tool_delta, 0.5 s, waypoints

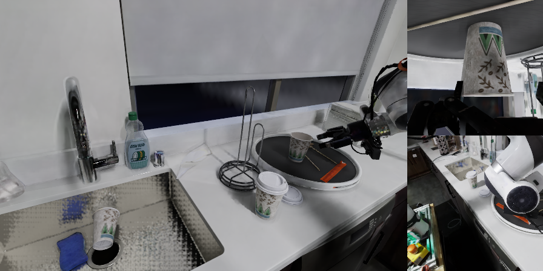R 483 338 727, -78 52 34, -40 -1 -92, 84. Camera 462, 2 41 91, 100 -4 0

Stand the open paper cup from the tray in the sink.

R497481564503501501500
